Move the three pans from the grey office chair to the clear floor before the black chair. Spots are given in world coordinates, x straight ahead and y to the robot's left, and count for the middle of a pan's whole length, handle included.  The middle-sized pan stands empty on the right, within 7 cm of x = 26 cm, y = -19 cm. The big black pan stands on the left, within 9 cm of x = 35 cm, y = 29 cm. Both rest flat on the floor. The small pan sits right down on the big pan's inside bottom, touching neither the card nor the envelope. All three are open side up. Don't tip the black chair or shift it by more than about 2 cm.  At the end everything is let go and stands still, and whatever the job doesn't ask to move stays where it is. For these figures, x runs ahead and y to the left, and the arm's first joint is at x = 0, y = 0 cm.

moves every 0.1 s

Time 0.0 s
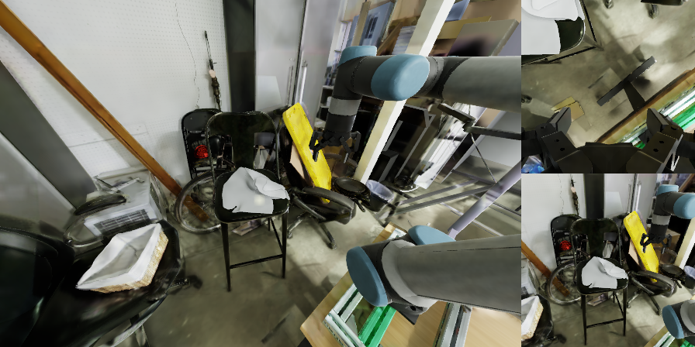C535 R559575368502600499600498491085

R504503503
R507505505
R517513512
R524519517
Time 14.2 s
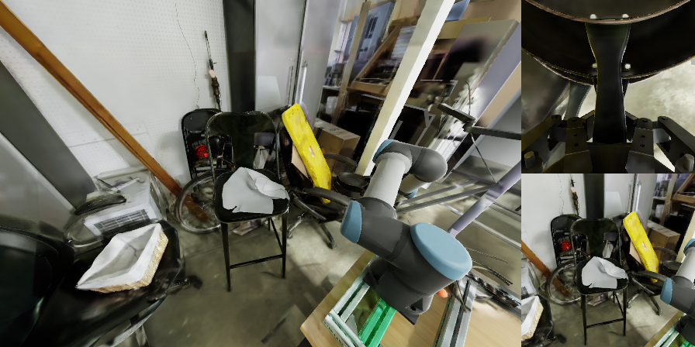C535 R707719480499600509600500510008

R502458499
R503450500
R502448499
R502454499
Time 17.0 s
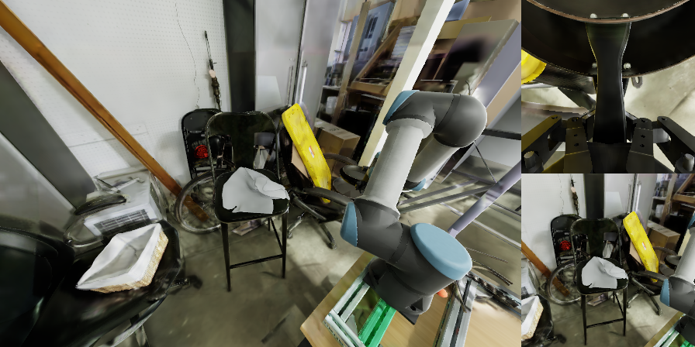C535 R669682449503600509594500467008

R439481456500518500492
R439483456500517499492
R439483456501516499492
R438484456501515499492
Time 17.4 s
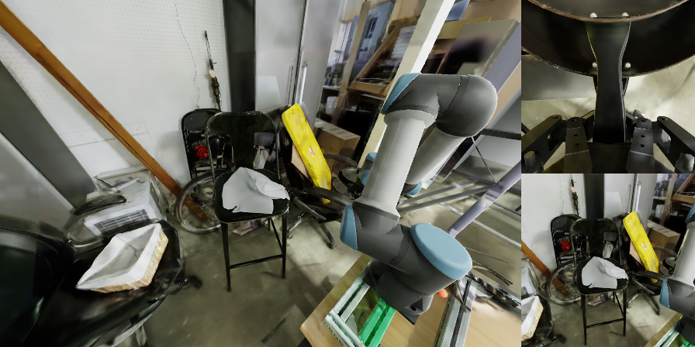C535 R647676433505600509585500447008

R438485456501514499492
R437488457500514499492
R436490457500514499492
R435494457501514499492
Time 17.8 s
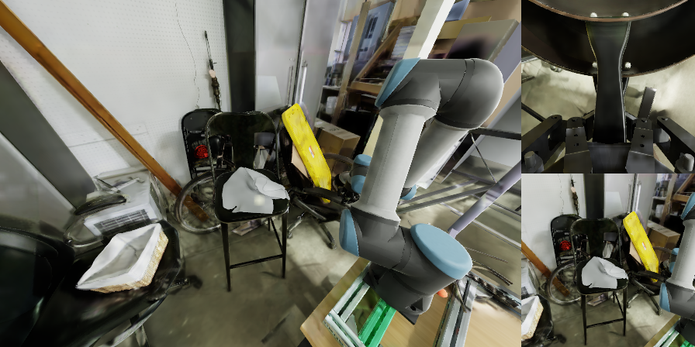C535 R623671416507599508574500432008

R435497457501514499492
R435505458501515499492
R436510458500515499492
R438522460500517499492
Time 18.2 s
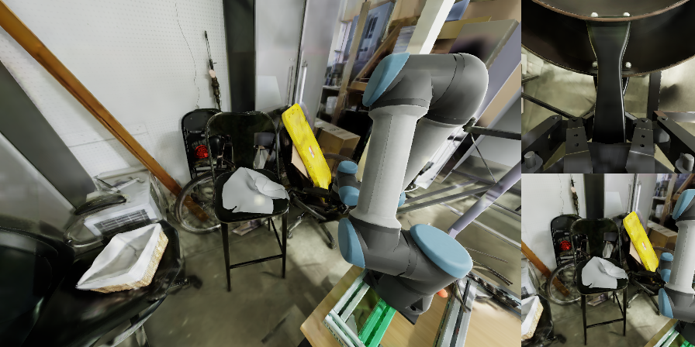C535 R599673401509599508559501419008

R439531461499518499492
R444546466499518499492
R449554469499517499492
R458564475499514499492
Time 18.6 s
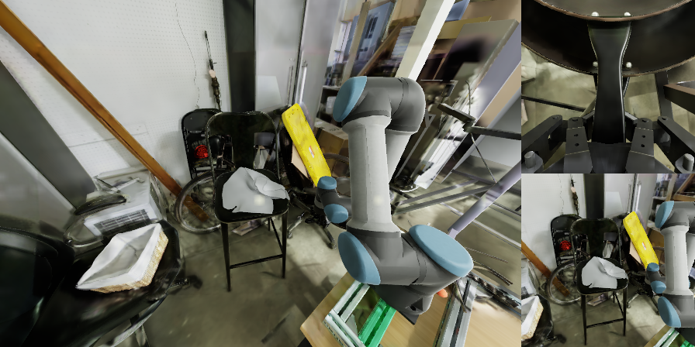C535 R579688390510599506540501408008

R463568479499512499492
R472574485499506499492
R477577487499501500492
R486581492499493500492
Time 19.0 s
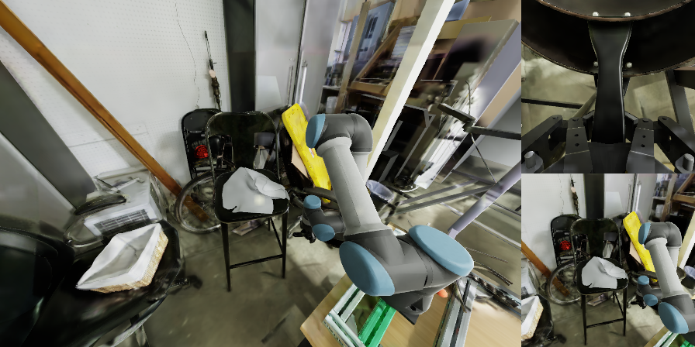C535 R569711386510599505533501405008

R491581494499488500492
R498582497498483499492
R501582498498481499492
R505582498499480499492
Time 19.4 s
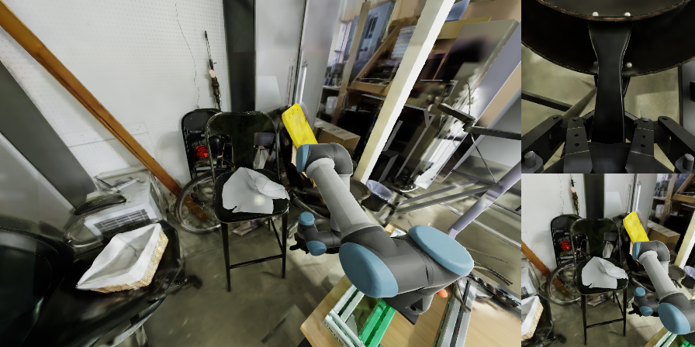C535 R566743387508599506552501415008

R508582497499481499492
R511582495499485499492
R511581493498489499492
R511581489499497500492
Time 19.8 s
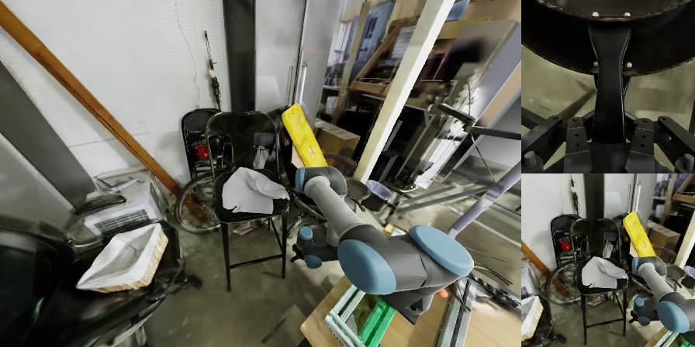C535 R569772388507599508567501425008

R511581487499501500492
R511582482499508499492
R510581481498510499492
R509581478498514499492
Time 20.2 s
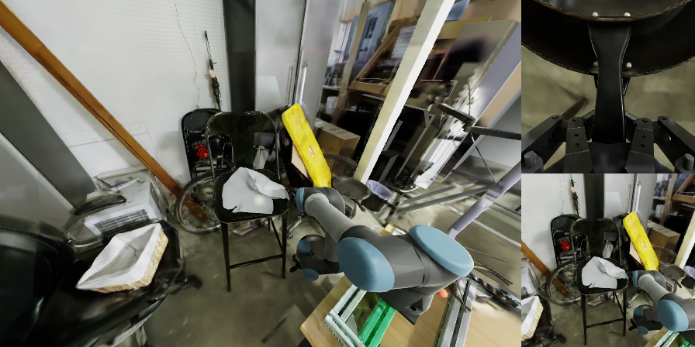C535 R572801385507600507560501420008

R509580478499515499492
R508578477499516499492
R508574477499514499492
R507563479498511499492
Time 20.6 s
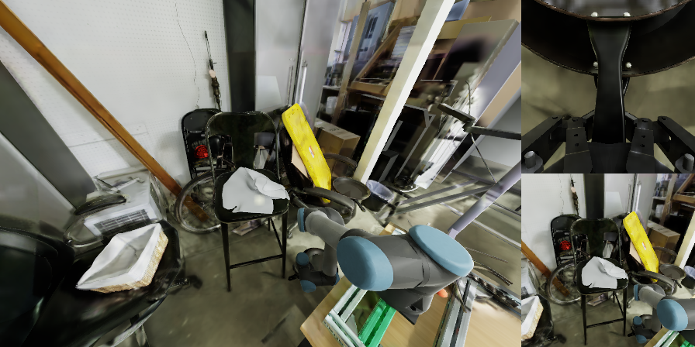C535 R574825382508600506545502411008

R506552481498508499492
R505538485499505499492
R504530485499503499492
R504525486
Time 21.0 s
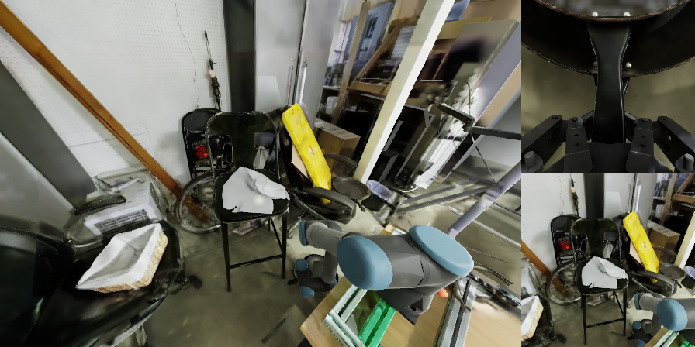C535 R574840379508600505538502408008

R504525487
R504522487
R503519487499501498492
R503512488
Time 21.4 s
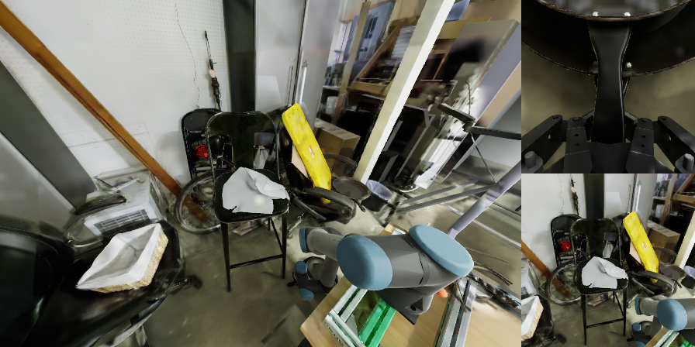C535 R575846379508600505538502407008

R503507488
R503504489
R503503489
R503503489
R503503488
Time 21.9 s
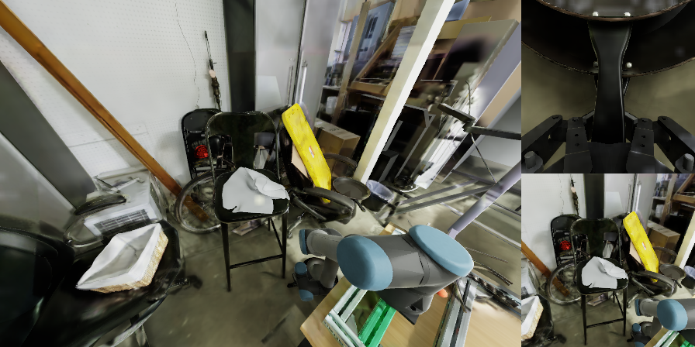C535 R575848377509599505537501407008

R502503493
R501502495
R500501497
R500500498
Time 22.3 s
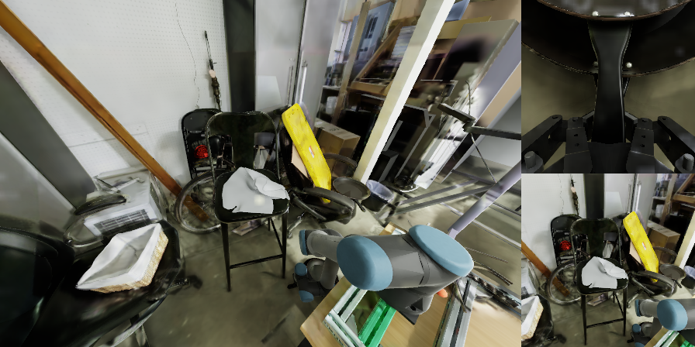C535 R575848376510599504537500407008

hold
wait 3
R500500499500500500539
R500500499500500500539
R500500500500500500539
